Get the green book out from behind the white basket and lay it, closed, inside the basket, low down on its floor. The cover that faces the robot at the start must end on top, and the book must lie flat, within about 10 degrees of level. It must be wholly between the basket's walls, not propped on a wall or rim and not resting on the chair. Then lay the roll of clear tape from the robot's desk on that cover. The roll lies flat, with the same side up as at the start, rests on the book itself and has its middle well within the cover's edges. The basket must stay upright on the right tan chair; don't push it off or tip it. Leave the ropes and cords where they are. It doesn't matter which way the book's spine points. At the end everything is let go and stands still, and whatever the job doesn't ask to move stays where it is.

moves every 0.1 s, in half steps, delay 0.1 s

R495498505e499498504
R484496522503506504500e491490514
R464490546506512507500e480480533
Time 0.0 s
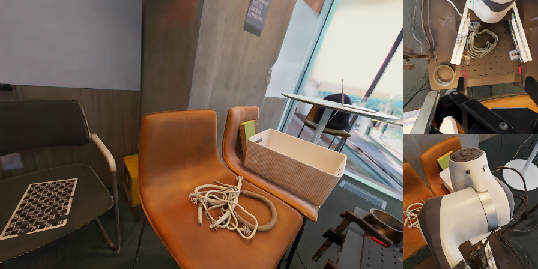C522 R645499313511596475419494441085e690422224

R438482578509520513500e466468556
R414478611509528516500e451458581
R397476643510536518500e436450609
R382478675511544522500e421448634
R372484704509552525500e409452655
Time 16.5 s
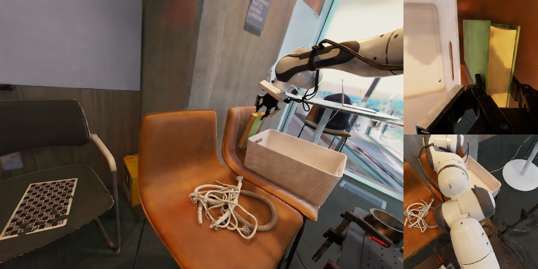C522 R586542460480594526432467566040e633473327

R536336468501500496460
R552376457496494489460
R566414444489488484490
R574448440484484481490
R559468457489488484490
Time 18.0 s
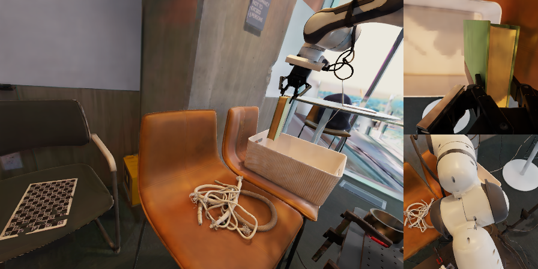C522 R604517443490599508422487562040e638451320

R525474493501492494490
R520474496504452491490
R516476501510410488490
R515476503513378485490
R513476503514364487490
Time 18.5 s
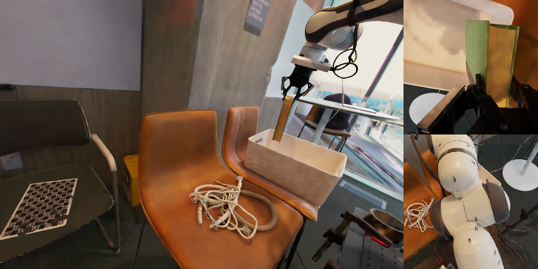C522 R606517441493599507408490539039e639450319

R511474506514358487490
R512474508514356487490
R512474510516354487490
R513472512516354487490
R513472512516354489490
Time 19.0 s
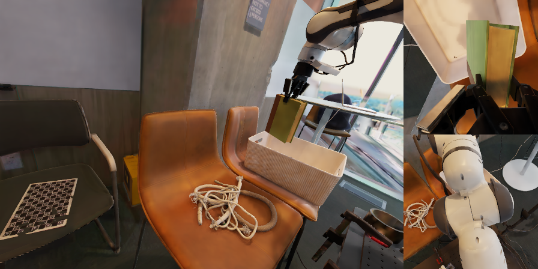C522 R606517440493600506408496460039e641450320

R513472514516354489490
R513472516516354489490
R513472516518354488490
R513472516518356488490
R514472518518356488490
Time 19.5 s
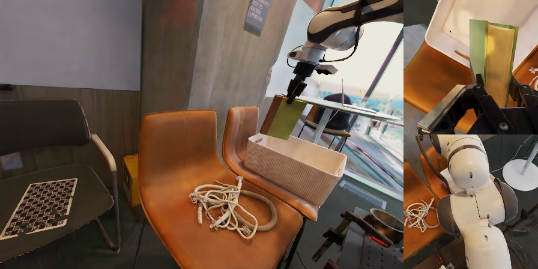C522 R606517440493600505478503402038e644449321

R516472517518356488490
R516472517518354488490
R516472517514398491490
R516472517511442496490
R516472517510472498490
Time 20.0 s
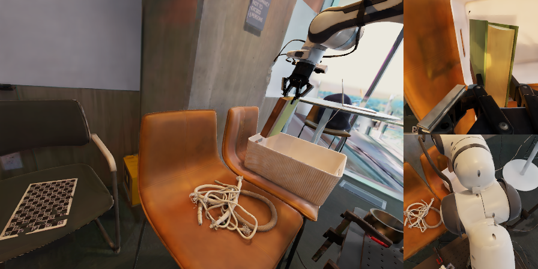C522 R606517440493600505564508424038e646449321

R518472517508486498490
R518472519508492498490
R518472519508496498490
R516474517508498498490
R509482514
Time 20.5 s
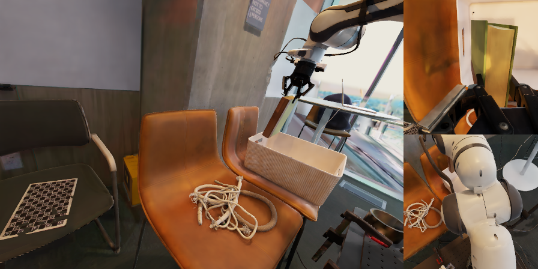C522 R607516440494600506571509430037e647449321

R502492510
R495500507
R495506505
R497506505
R499508504
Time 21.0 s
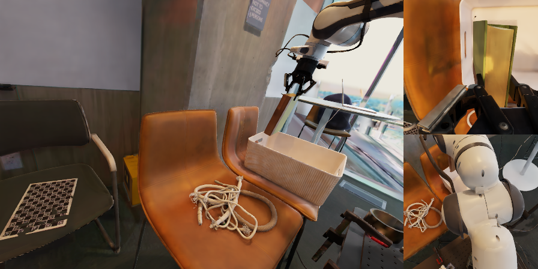C522 R608513441494599509571511431037e647448321

R500508502
R500508502
R500506502
hold
hold
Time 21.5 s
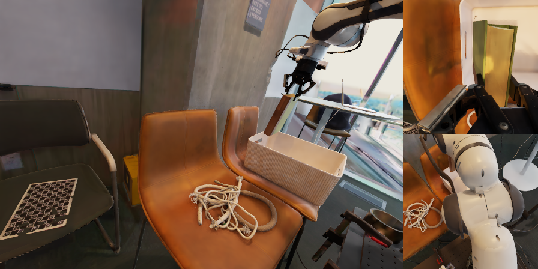C522 R608514442494599509571511431037e647448321

hold
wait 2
R492528500500500502490
R485556495501498504490
R482566493499496504490
R485582489499496506490
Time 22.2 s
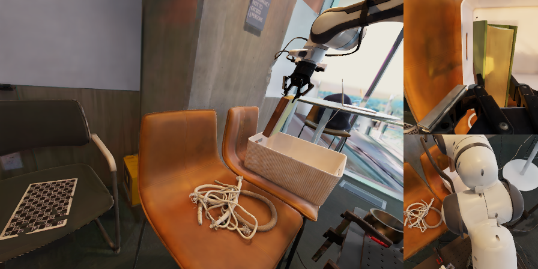C522 R607516442493599510571512431037e647448321

R491588487501496506490
R495576487501496506490
R499578484502496508490
R503580483502496508490
R503570483500498508490
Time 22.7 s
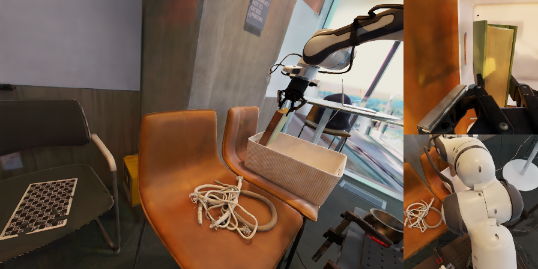C522 R607534442492599512572514432037e647449321

R503576483500498508490
R499580484500498510490
R497572486500498510490
R497572486500498510490
R498568488500498510490
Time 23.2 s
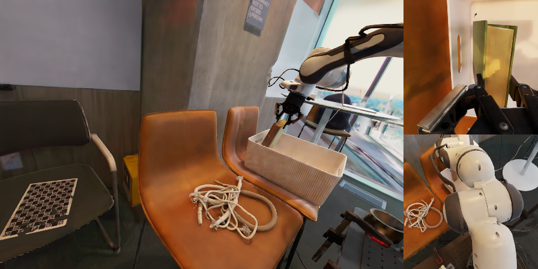C522 R608548441491599513572516432037e648450322

R496554489502498510490
R494540489500498508490
R504524479507496515490
R514512469513496522490
R525512454518498527490
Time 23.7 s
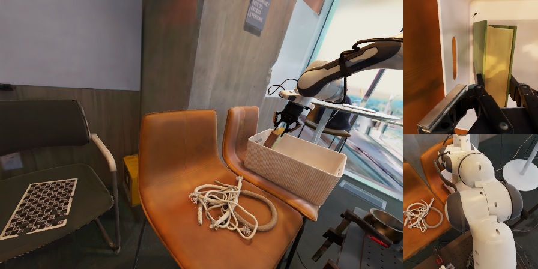C522 R609559441488598517571521433037e649451323

R532512438518498527490
R535516434517500523514
R536518436514502520510
R537532433509502513517
R541546430504502507511
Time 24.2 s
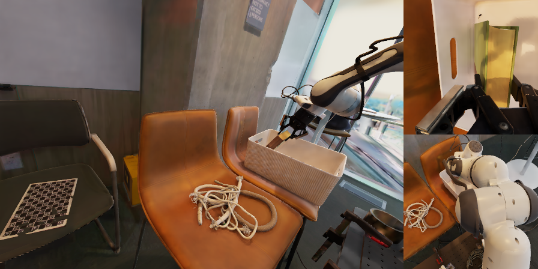C522 R615561437474592530566539437045e657445321

R537560431499500506515
R530568435499498504510
R525574442499498504520
R519580451499498506513
R516586456499498506522
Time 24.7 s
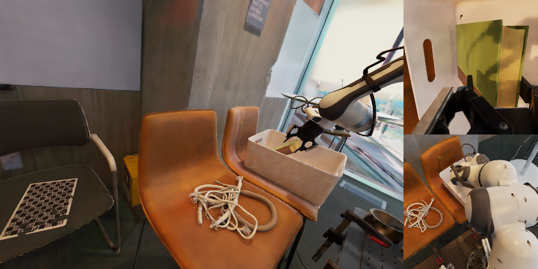C522 R623571429472590533565542437067e664444321

R514590460499498506514
R515588464499500506511
R514584467497500507505
R512578469
R511570473
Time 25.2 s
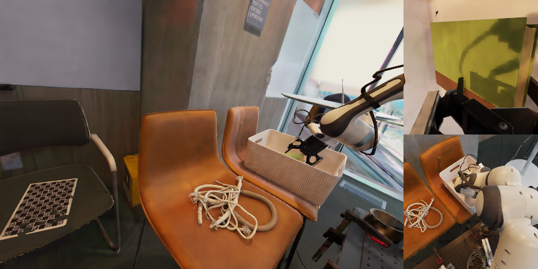C522 R628586423471590533565543437085e669450325

R504550479
R502542481
R498534482
R496528482
R498530480498496500500e522518508
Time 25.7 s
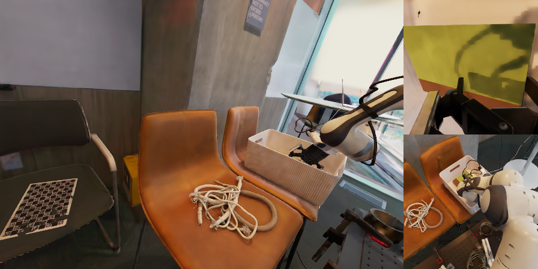C522 R631593421471590533564544437085e673455328

R501532475496496499500e518516507
R503532475494500499500
R507528472492502500500
R510524471489502498500
R512522469489502496500
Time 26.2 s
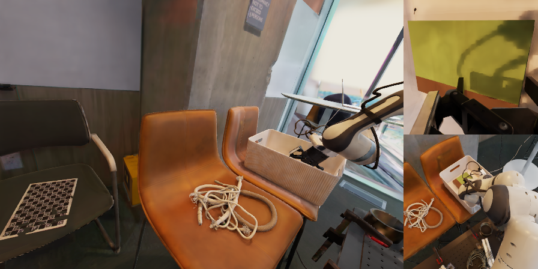C522 R631595420471590533566544439085e675457328

R514522467487502495500
R509520465487502495500
R503516467487502495500
R500512469489502496500
R500510471489500498500
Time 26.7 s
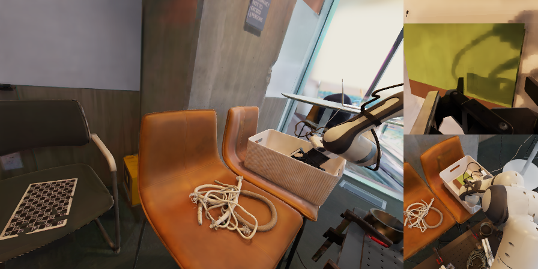C522 R633597419473591532566541437085e674457328

R501506473489500498500
R503506473489500498500
R501504475491500498500
R500502482494500499500
R500500488
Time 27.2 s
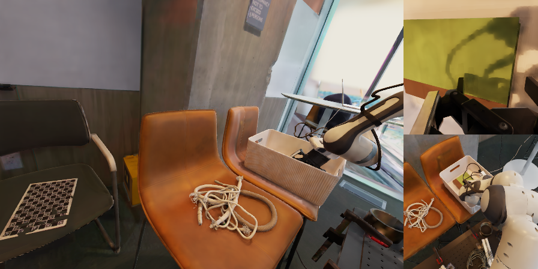C522 R634598416474592529566539436085e673456328

R499500494
hold
hold
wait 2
R502456500489500488500
R504412497477500476500
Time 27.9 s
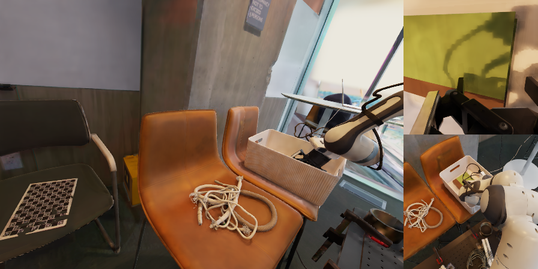C522 R634598415474593526567537435085e671454327

R509366492473496469500
R506332489475490468500
R516332470476486472500
R535350450476486474500
R551380430482488481487
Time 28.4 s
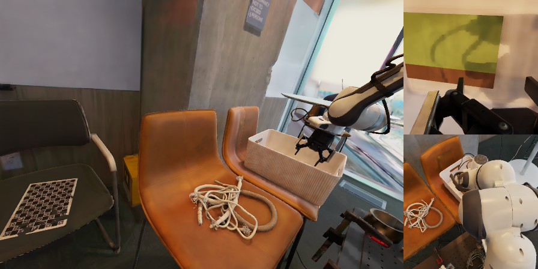C522 R636574412491599509575513435085e660438315

R558402415487490486487
R550432404492490491480
R539450400493490495490
R529460402495488497491
R523472401498486500492
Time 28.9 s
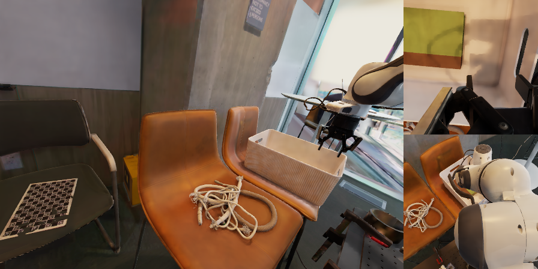C522 R645557399500600501577501436064e661426301

R519480400500484502493
R516486399500484502494
R512490400503482504493
R507494405505482503493
R506496407507482505495
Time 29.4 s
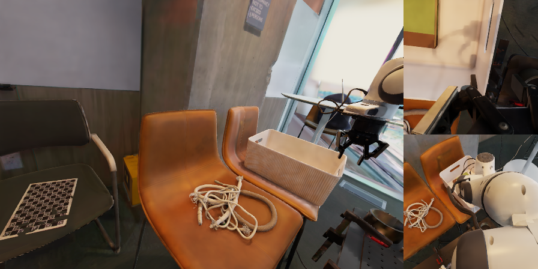C522 R650554378502600496580496440051e663418286

R501498434509484504500
R499498435509484504493
R499500433509484504493
R499502425509484504495
R499520425509484504500
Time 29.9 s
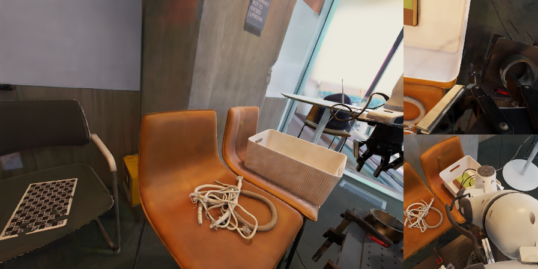C522 R652554362502600496583496444041e664414274

R500532431509486506500
R499540443509486506500
R497546464509490504500
R494544483509492504500
R494540499507492505500
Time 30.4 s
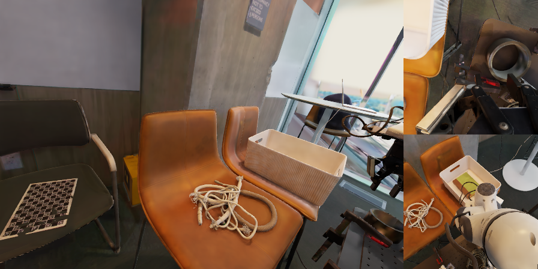C522 R653561347502600497585497447041e665413268

R493538507507492505500
R493536516507492505500
R493534518505492503500
R494532520505494503500
R494530520505494503500
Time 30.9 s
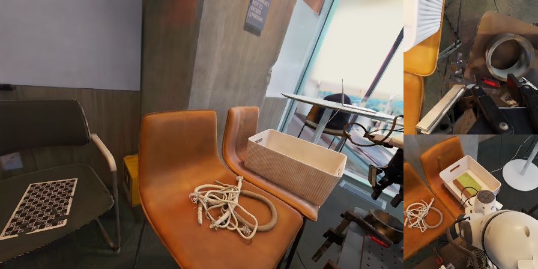C522 R653566344501600498585498447041e664413270

R496530519507494503500
R496530519507494503500
R496524519507492503500
R494518522505492503500
R495512524505492503500
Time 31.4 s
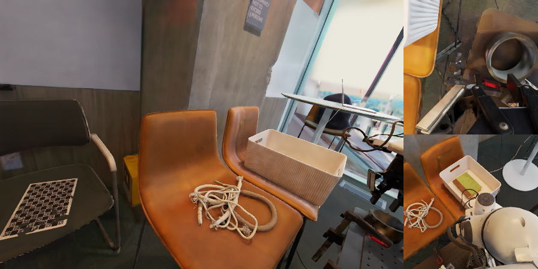C522 R653570343501600498585498447041e664414274

R495510526507492503500
R495508527507492503500
R495508526507492503500
R496508521504494501500
R497506515
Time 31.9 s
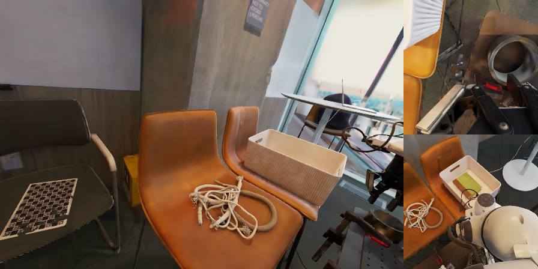C522 R653571344500600500586499449041e664414275

R497504513
R498502509
R499500504
hold
hold
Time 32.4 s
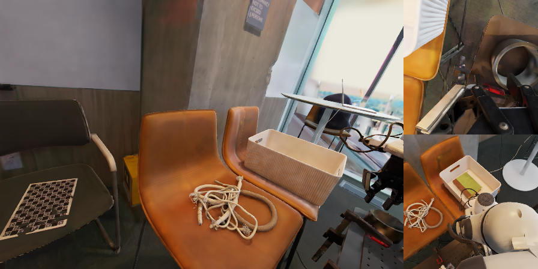C522 R652572346500600500587500450041e664415278

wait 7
R512520498
R520538496
R522548496
R518556496
R512556498
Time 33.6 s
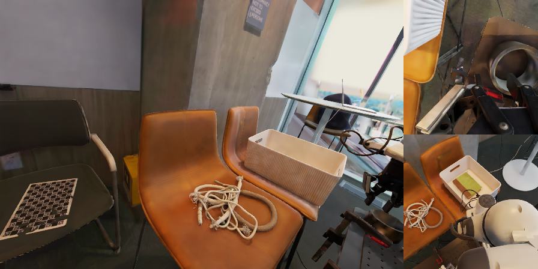C522 R654575346500600501587500451041e664416281

R506550501
R503542504
R501534506
R500530508
R500528508
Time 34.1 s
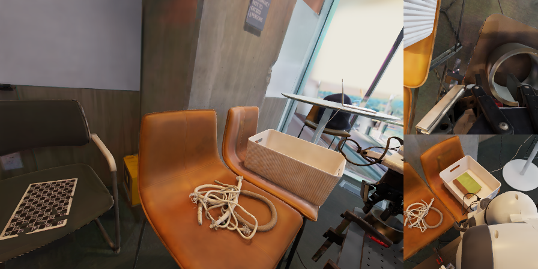C522 R655582344500600500588500452041e664419289

R497528507
R497528507
R497522507
R497516507
R497512507
